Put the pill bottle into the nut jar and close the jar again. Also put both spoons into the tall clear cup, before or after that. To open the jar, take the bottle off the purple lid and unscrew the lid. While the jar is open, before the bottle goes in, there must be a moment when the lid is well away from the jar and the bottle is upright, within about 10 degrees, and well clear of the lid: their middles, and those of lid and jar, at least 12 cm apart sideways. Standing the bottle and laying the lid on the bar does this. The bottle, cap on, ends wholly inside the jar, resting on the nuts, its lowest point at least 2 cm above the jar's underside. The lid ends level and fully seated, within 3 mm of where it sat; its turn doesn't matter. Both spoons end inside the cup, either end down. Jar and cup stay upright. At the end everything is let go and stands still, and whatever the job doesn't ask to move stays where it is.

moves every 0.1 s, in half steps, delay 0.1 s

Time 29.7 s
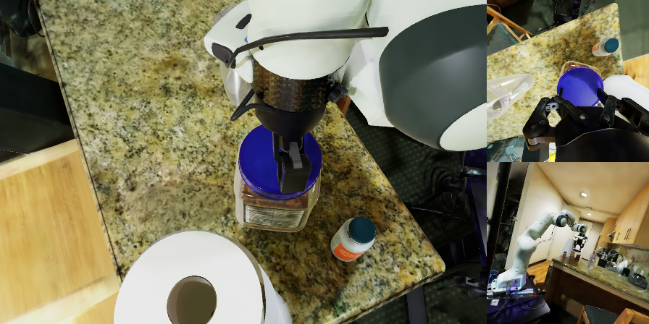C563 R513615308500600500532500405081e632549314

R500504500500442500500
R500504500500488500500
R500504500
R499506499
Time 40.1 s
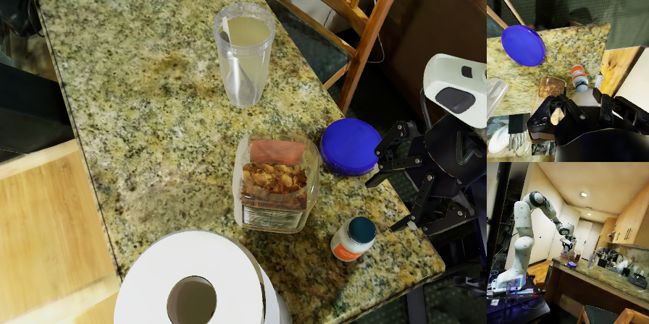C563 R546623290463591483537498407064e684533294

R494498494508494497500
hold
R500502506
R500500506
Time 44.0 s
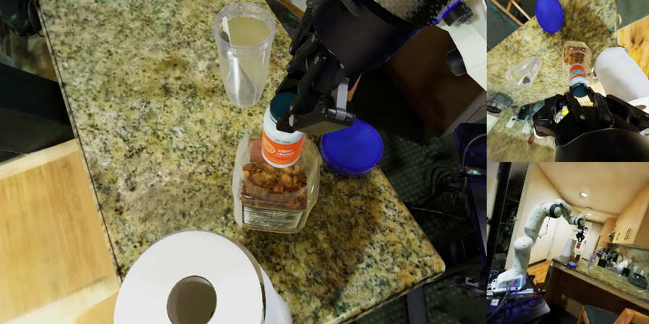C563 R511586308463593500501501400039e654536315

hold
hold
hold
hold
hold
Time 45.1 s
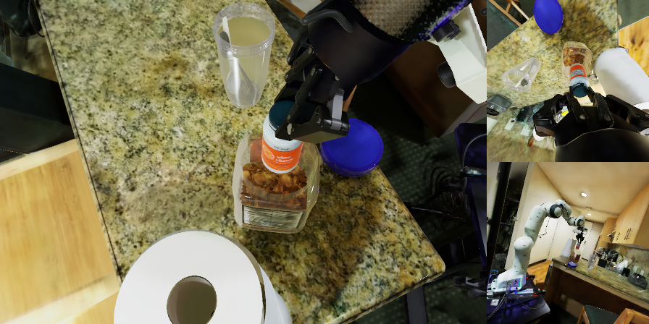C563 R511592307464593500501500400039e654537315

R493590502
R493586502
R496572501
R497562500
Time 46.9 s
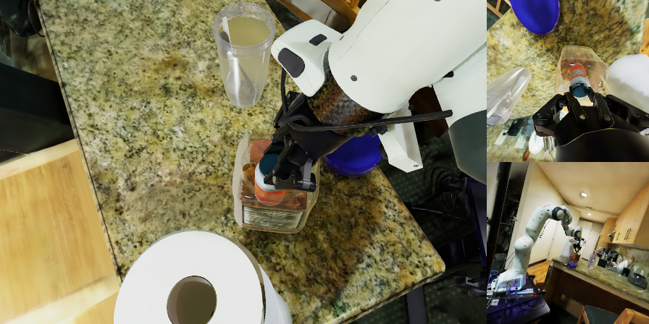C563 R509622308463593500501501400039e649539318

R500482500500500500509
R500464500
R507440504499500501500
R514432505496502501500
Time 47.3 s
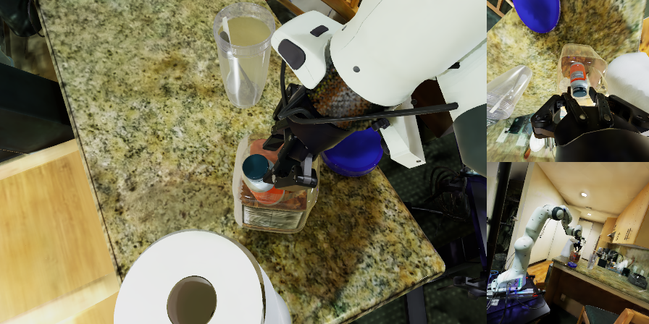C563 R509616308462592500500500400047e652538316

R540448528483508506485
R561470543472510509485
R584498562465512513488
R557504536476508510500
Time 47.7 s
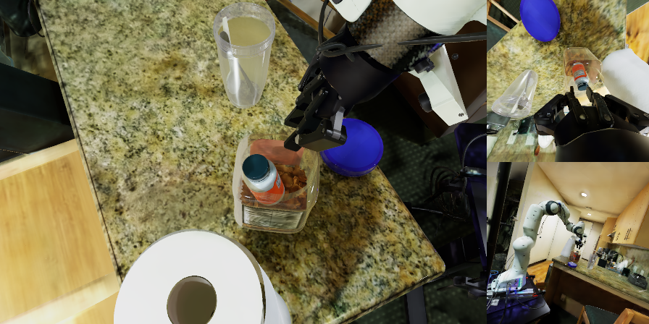C563 R518609315457590490493486401033e661534312

R564510540470510510500
R576524551456516511500
R602538579449518515500
R589560561449516512500
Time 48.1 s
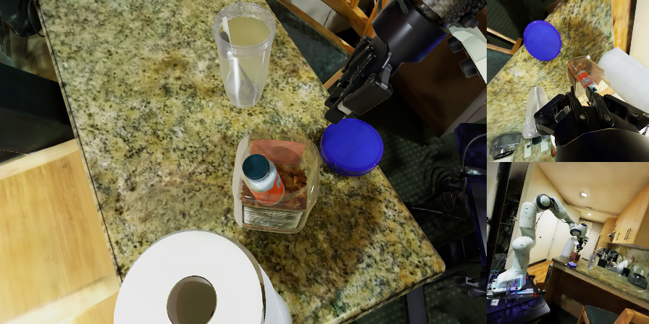C563 R537614330447579469482454413032e673532307

R573574546449512509500
R566588550448510508500
R564590554446510506500
R562586549448508505500
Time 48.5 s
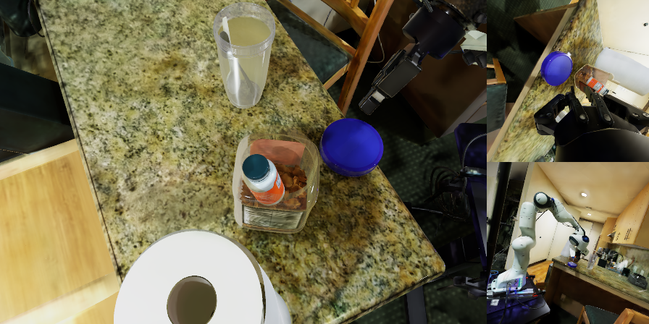C563 R553634341440561447476424439032e672532315

R556580546452506504500
R543568536459504502500
R530560526465502502500
R509534508479500502500
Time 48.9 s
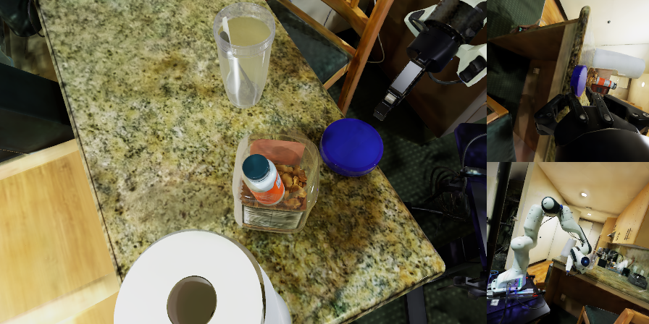C563 R564651349438541433474409468032e662536331

R496512501492500503500
R491492497
R494492497
R496494501
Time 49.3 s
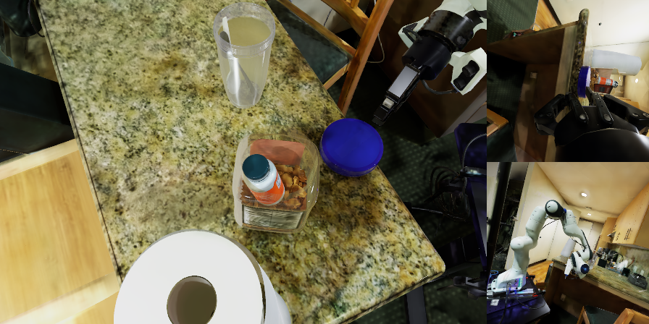C563 R564654349438539432474408471032e659539336

R496494501
R496494501
R496494501
R497494500
R500496500
hold
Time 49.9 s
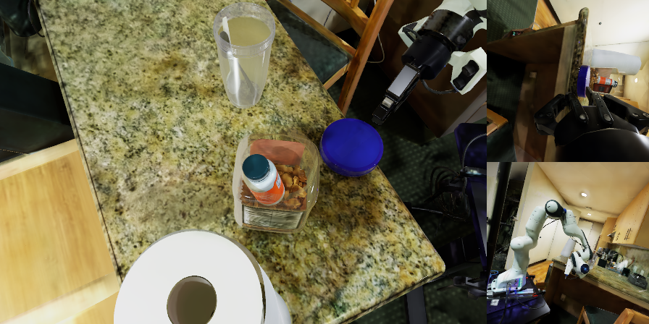C563 R563653349438538432475408471032e659539336

hold
hold
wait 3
R491502492
R484502482
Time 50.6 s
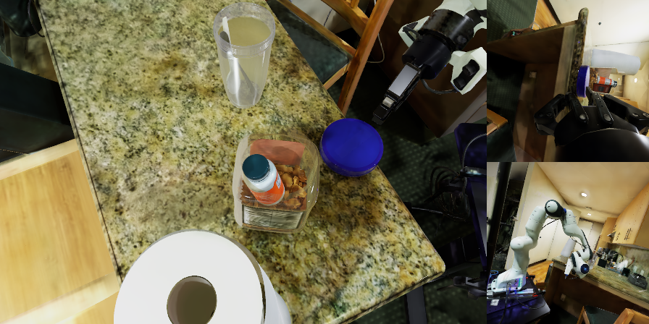C563 R563653349438538432475407472032e659539336

R481504479
R481504482
R486502489
R487502490
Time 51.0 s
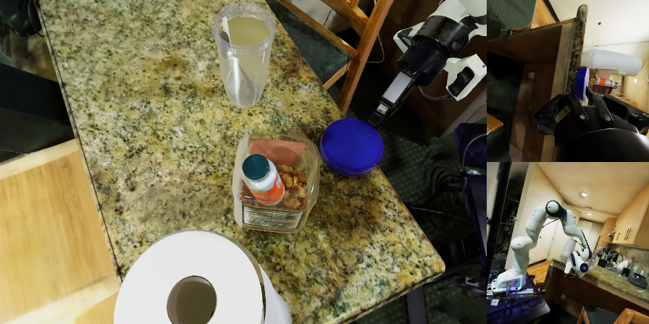C563 R560653345438538432475407472032e658539335

R491502494500500500468
R496502499500500500468
R499502501500502500471
R499502501500502500477
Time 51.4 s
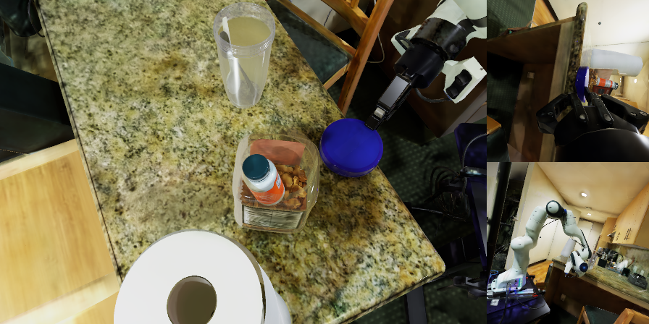C563 R559653344437538432475407472023e658539335

R500502500500500500477
R500502500500500500477
hold
R500494500
R500484500
R491452497500496500490
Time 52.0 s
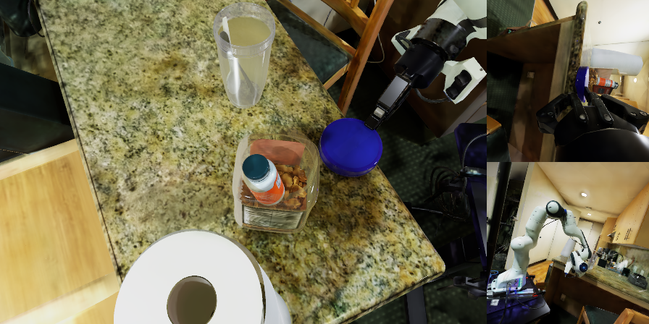C563 R559652344437538432475407472023e659538333

R487426493500494500490
R476408490500490497490
R473406488500488497490
R464400488499486499490
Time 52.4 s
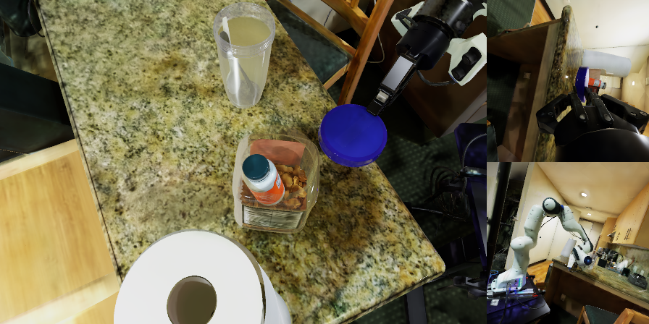C563 R554634342442538428477408470023e663536328

R463396489500486500490
R464400488500486500490
R466404486500486497490
R459430477500486497490
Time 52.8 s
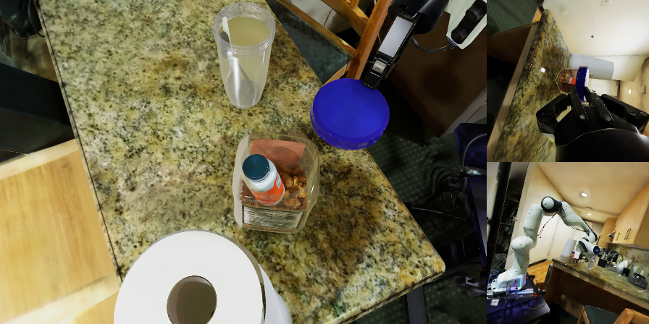C563 R546613339450538423480408467023e663535326

R450450471499488499490
R431482456499488499490
R423498450500486500490
R420504450500488500490
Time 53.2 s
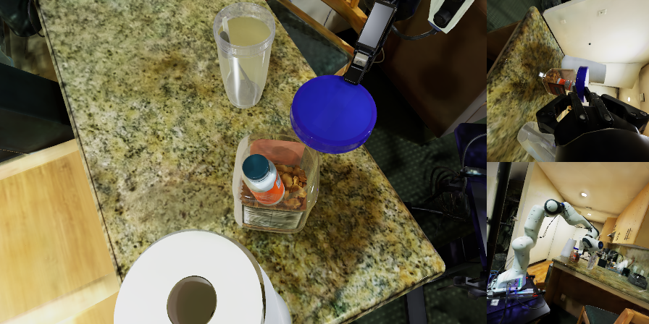C563 R533607330458538418483408466023e657538328

R427504454499490499490
R440502464499492499490
R447502468
R464502479
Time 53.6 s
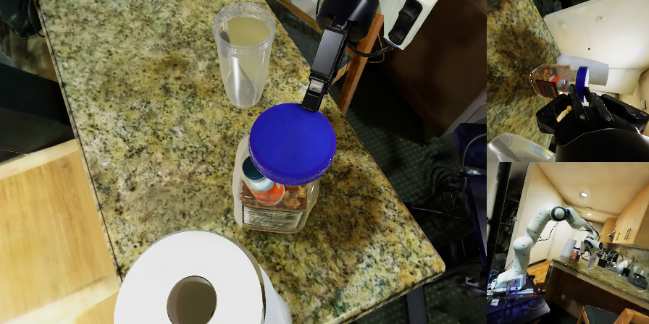C563 R519608322463538415485407465023e648542332

R483502489
R496498499
hold
hold
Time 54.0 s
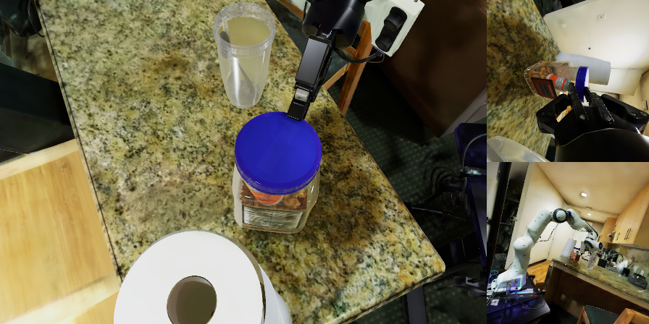C563 R517609320463538415485407465023e645544332

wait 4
R501502499
R504506499
R504512499
R503514500
R500514500
R503516503
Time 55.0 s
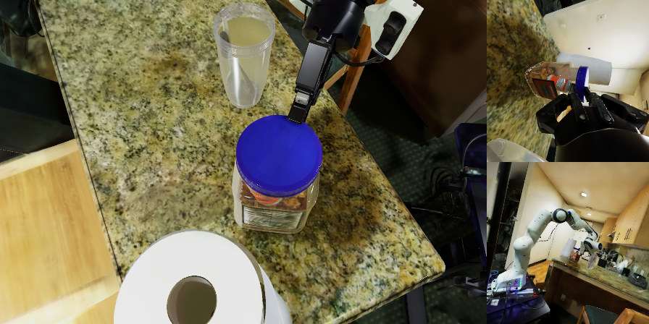C563 R518611320463538415484407466023e645544332

R504518501
R506514503
R504512501
R504514501
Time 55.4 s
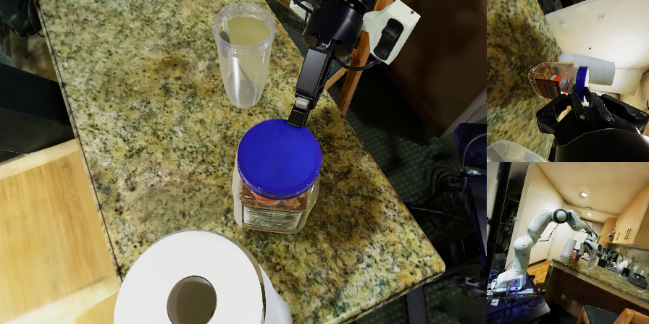C563 R518614320463538415484407465023e645544333

R504512501
R503504500
hold
hold
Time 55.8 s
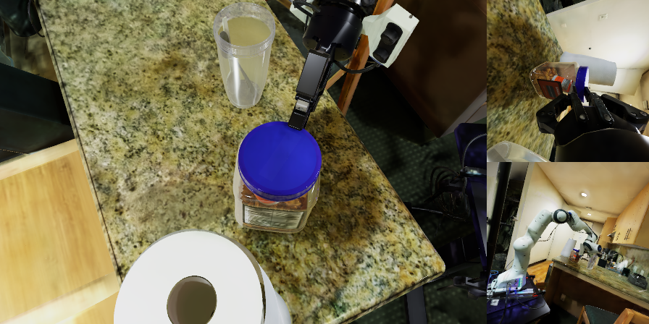C563 R519615320463538415485407466023e645544333

hold
R503502500
R504502501
R504502501
R504502501
R506502503500498500514
R506502506500498500510
R510498521501498501510
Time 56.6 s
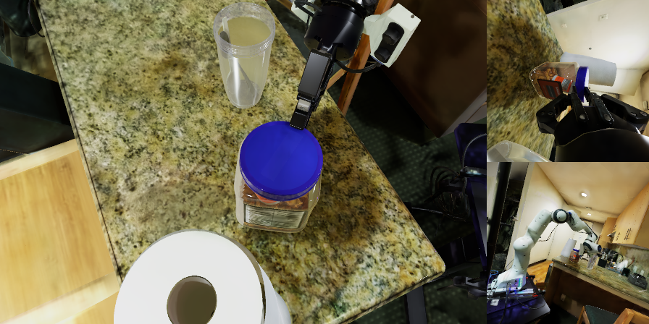C563 R520615321463538415485408465029e645544333

R512492531503500500500
R513480532517496500540
R512470525528492500540
R500458503547490498540
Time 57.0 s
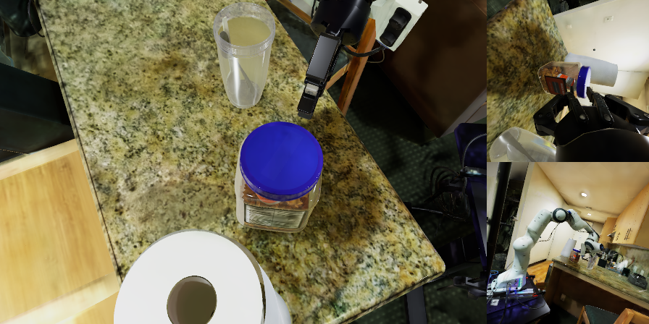C563 R522612327465548419487412454045e647543331

R493462490557486496535
R483476469564482495526
R478490465562482493517
R474508461561480489508
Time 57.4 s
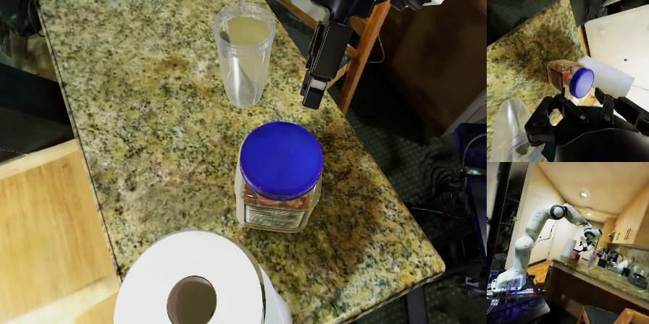C563 R520607322476580445494442419080e648540324

R472508457561478486500
R470508457559476485500
R471508458558474484500
R477512466546480484500
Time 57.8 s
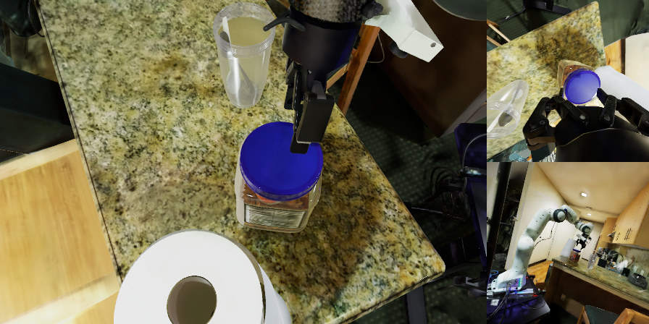C563 R516609312493598483509483402080e640544318

R478516473538486487500
R487520490520492491500
R493516496508496497500
R499504504
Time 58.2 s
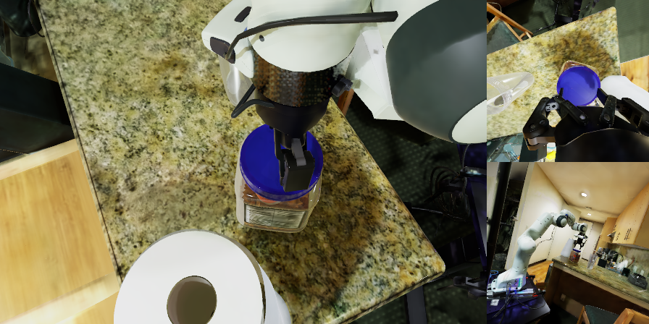C563 R513613308500600500515500401080e632549314

hold
hold
hold
hold
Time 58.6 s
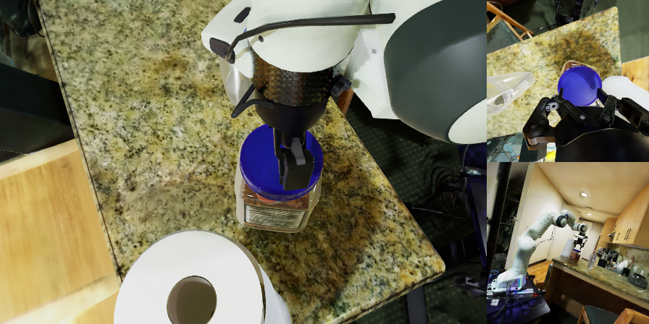C563 R513613308500600501516501401080e632549314

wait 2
R500506500
R500514500
R501522499
R501522499
R503512500
R503510500499548499500
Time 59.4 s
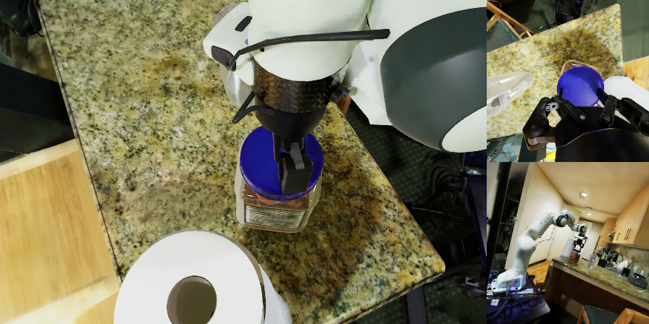C563 R513615308499600501516501401080e632549314

R503508500499596499500
R503506497500606497500
R501506496500606497500
R501506496499606499500
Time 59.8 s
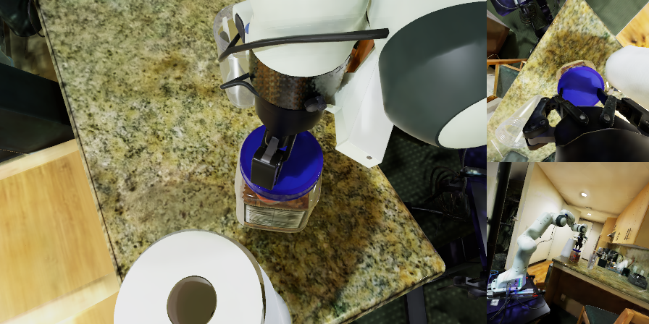C563 R513615309500600501442500418080e633549313

R500506497500606500500
R500506497500608500500
R501504496500608500500
R500504497500562500500
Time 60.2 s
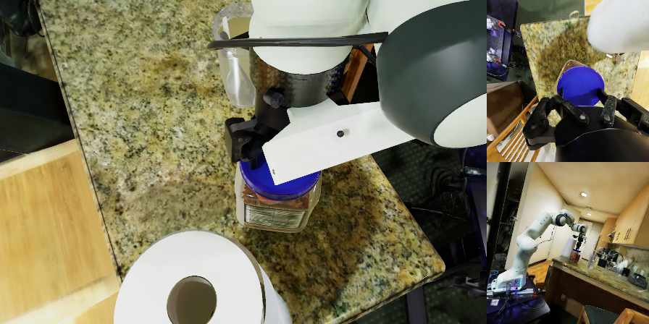C563 R513615309500600501401500485080e633548311

R499504496500516500500
R500506497
R500506497
R500500500
